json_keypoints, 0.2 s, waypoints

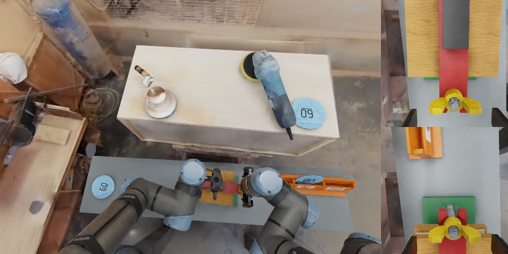R 320 -107 888, 0 0 -100, -100 7 0, 88. L 334 102 890, 1 0 -100, -100 6 -1, 87. Camera 252 84 1770, 35 5 -94, 6 -100 -3
{"right": {"points": [319.7, -106.1, 1008.5, 373.5, -110.1, 888.6, 266.1, -103.0, 888.4]}, "left": {"points": [333.8, 101.7, 1010.0, 281.1, 105.4, 889.7, 387.9, 98.5, 890.3]}}

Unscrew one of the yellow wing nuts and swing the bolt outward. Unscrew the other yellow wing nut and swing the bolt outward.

{"right": {"points": [318.5, -104.5, 987.0, 372.4, -108.5, 867.1, 265.0, -101.2, 867.0]}, "left": {"points": [331.9, 102.5, 987.6, 279.0, 106.3, 867.4, 385.9, 99.3, 867.9]}}
